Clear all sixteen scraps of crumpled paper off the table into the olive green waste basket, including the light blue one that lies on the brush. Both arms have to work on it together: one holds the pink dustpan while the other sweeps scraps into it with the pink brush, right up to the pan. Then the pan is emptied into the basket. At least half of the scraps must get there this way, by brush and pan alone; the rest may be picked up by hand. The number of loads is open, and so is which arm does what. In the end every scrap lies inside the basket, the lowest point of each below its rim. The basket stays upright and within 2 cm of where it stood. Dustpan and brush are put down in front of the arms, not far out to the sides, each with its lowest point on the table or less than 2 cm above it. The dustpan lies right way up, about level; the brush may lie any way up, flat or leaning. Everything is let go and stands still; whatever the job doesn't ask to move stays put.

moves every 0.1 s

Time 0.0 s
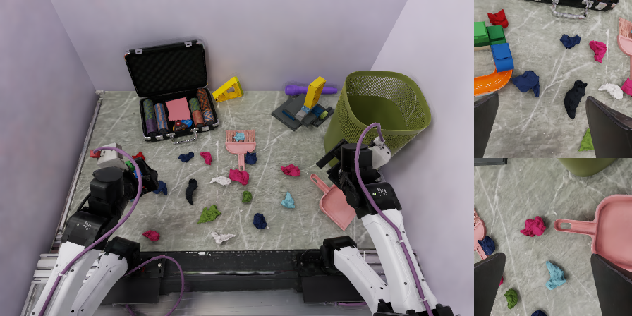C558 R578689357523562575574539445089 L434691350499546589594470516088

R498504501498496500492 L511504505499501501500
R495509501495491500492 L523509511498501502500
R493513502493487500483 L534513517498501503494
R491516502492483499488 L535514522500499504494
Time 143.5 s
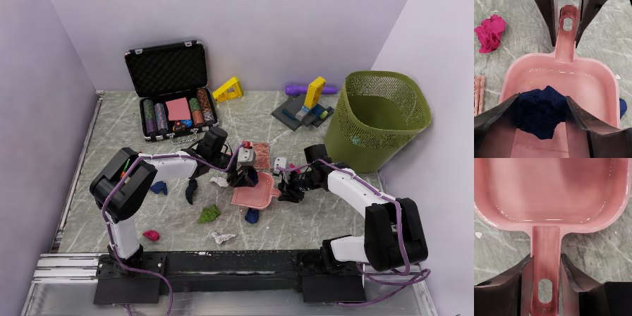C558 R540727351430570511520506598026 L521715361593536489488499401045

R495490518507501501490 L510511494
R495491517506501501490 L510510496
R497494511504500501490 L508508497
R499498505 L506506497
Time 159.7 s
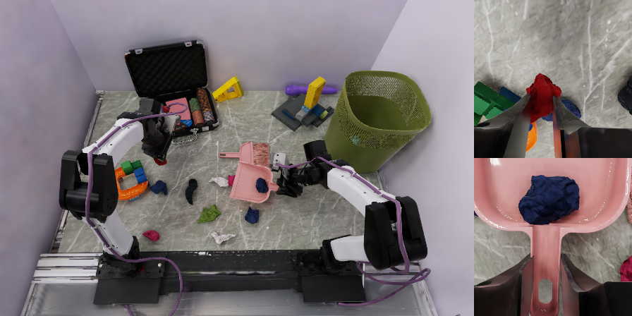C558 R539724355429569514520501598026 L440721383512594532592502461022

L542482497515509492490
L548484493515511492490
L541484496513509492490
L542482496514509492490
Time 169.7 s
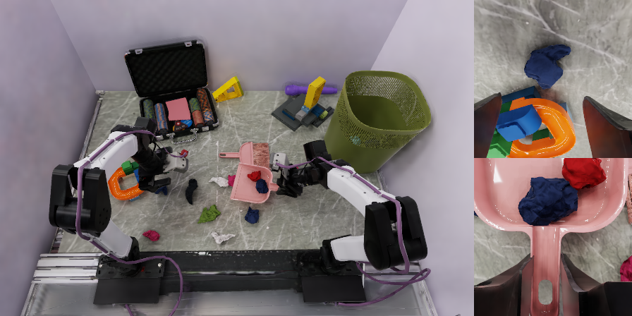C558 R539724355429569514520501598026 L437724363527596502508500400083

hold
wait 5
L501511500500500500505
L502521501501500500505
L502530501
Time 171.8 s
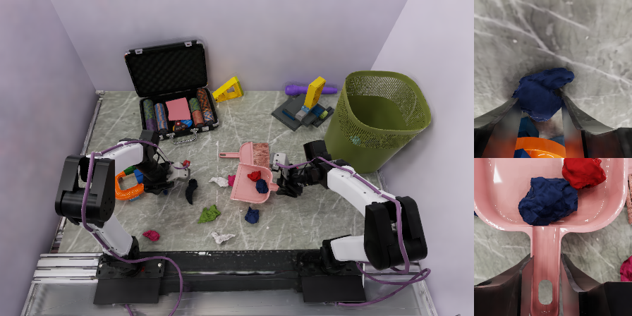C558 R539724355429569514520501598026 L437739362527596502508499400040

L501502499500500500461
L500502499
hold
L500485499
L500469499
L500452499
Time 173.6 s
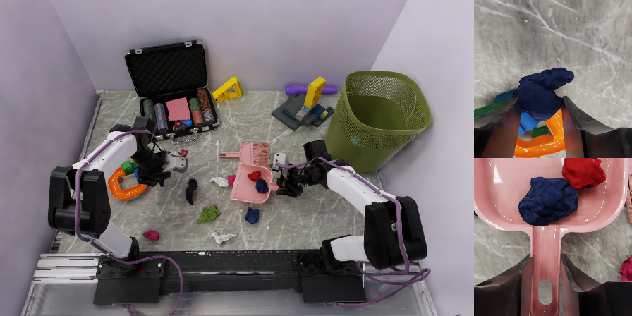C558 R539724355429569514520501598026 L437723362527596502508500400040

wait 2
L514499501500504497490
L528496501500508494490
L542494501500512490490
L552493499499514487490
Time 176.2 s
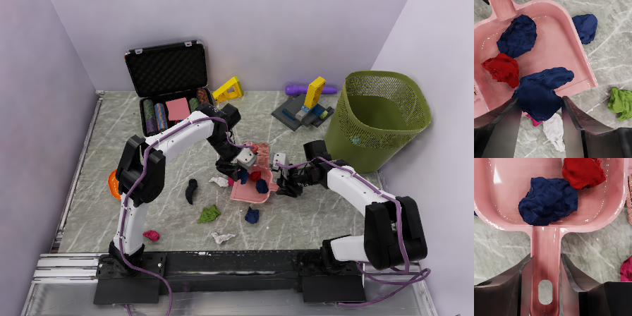C558 R539724355429569514520501598026 L510712360559569458441501419040

L521513487494503496490
L518514489494501497490
L516514490495500498490
L515515489495500498490
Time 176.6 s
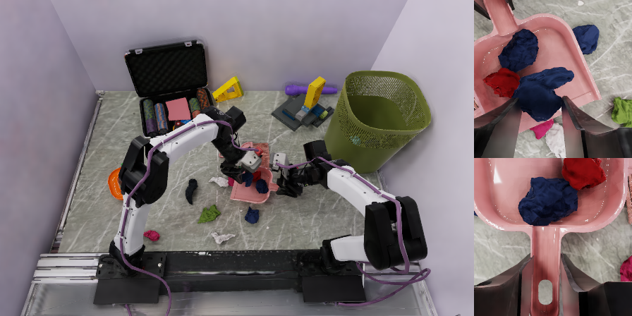C558 R539724355429569514520501598026 L513712359560568458440502420040

L515516487494501498490
L513518486494501499490
L512519485494501499490
L510520485493501500490
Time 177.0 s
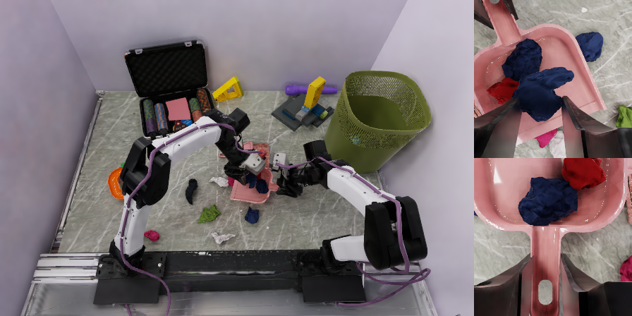C558 R539724355429569514520501598026 L516713358560568458440503420040

L508518486493501500490
L506515489494500499490
L505515490494500499490
L504515490494501500490
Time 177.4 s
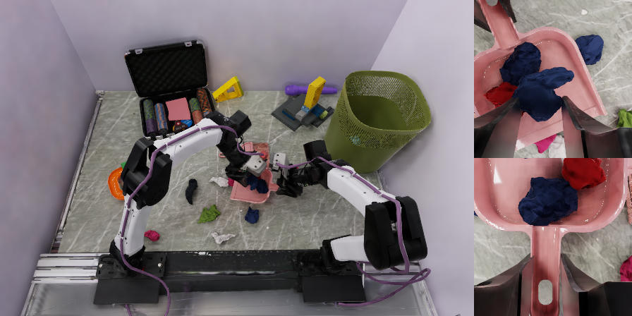C558 R539724355429569514520501598026 L517714357560568458440503420040

L504513490494501499490
L504512491494501500490
L502510492495501500490
L501506496
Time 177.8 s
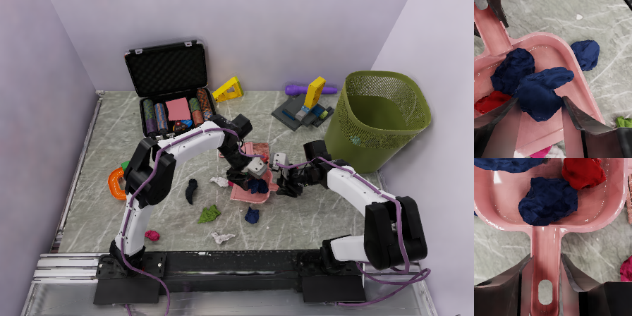C558 R539724355429569514520501598026 L518717355560566454440499420040

L500501498
hold
hold
hold
L500499501501500500526
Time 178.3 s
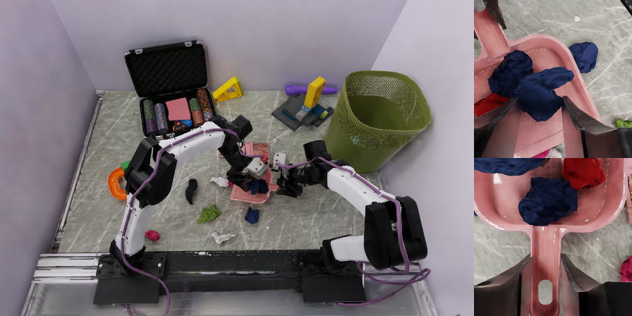C558 R539724355429569514520501598026 L518718354560565453440498420040

L499499501501500500526
L499499501501500500525
hold
hold
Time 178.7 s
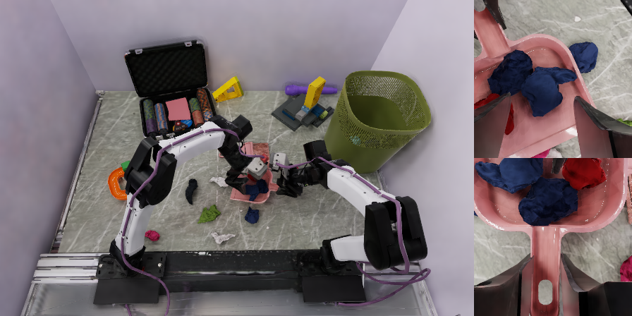C558 R539724355429569514520501598026 L518718354560565453440498420064

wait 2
L489492509
L479484517
L480484517
L476482527500496497500
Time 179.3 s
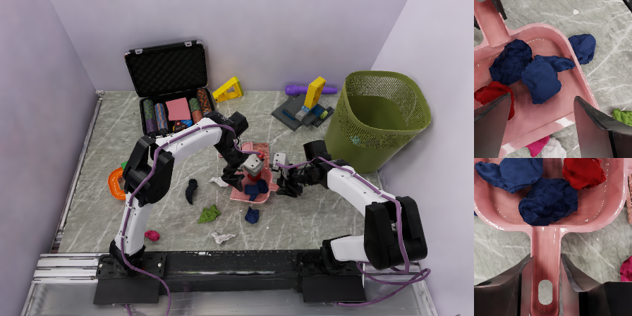C558 R539724355429569514520501598026 L514716357560565454440499420064

L474486531498493496500
L477488528498493496500
L480494535497488493500
L484501537495485490500
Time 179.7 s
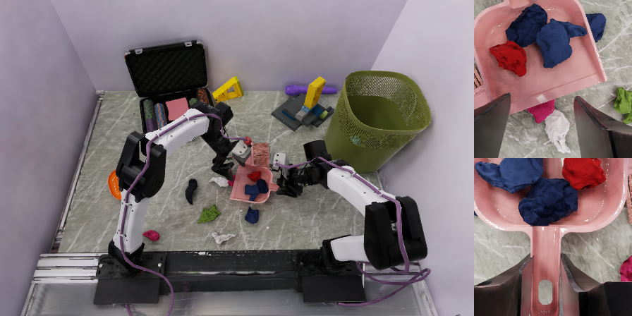C558 R539724355429569514520501598026 L507714365565563458447499415064

L490504530495487491500
L489510533494484490500
L488512536494482489500
L491511530494485490500
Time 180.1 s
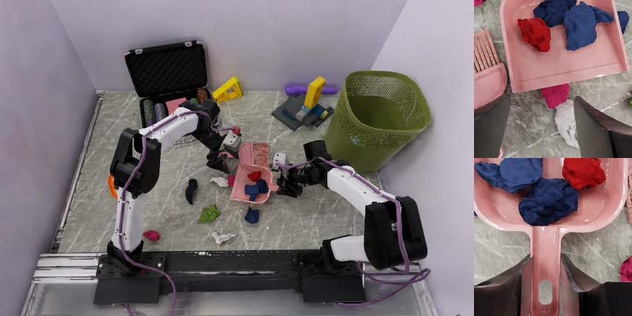C558 R539724355429569514520501598026 L503715373575556466459499409064

L489510536496482488495
L490508541497481487495
L492508533497484489495
L492503537499484489500
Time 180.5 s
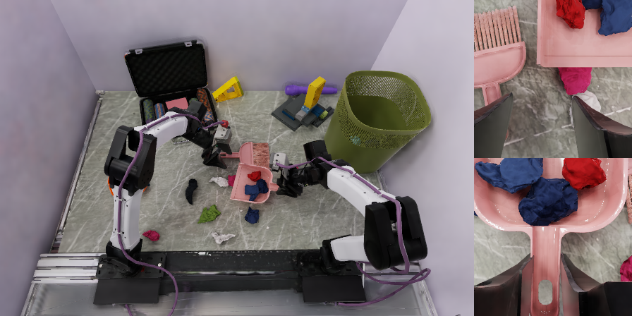C558 R539724355429569514520501598026 L499721382585548477476497403060

L494500535501486489500
L494502531500487489500
L493501529500488490500
L495497525501491492500
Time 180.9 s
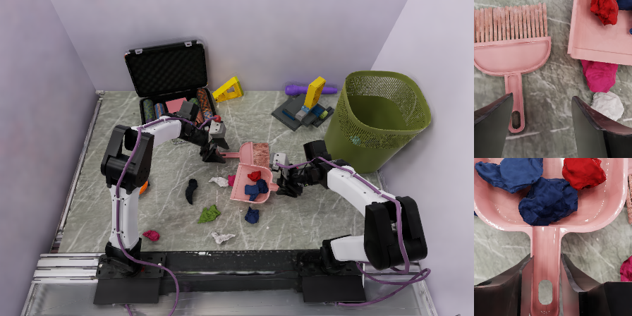C558 R539724355429569514520501598026 L496723390591541489489497401060

L496497522501492493500
L497498518501494494500
L496500516500494495500
L494501516500494495500
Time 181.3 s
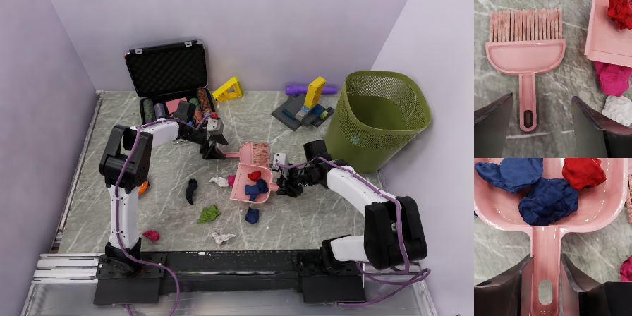C558 R539724355429569514520501598026 L496722393593537494494499400060

L494501516500494495500
L493503516500494495500
L494503514500494496500
L495502512500496497500
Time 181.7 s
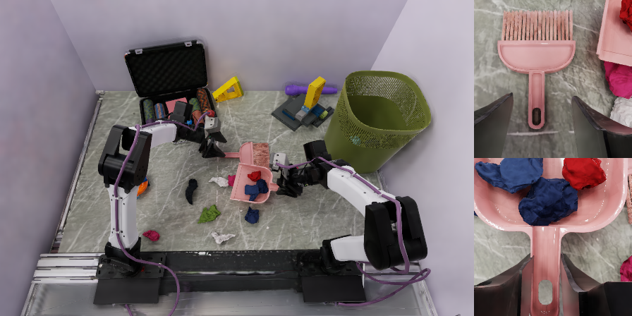C558 R539724355429569514520501598026 L495723396594534499499499400060

L496503509500497498500
L497502508
L497502507
L496503506
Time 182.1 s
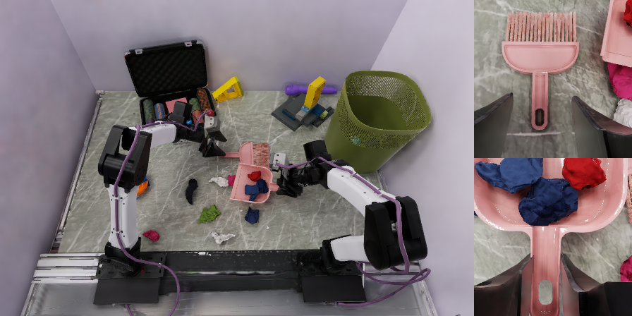C558 R539724355429569514520501598026 L495723397595533500500499400060

L496503505
L497502503
hold
hold
